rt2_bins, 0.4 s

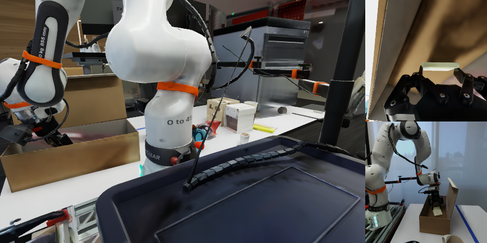R 393 209 47, 12 -34 -93, 91 42 -3, 77. Camera -372 213 376, 79 -54 -31, -56 -83 0

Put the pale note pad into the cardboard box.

0 128 128 128 129 128 129 0
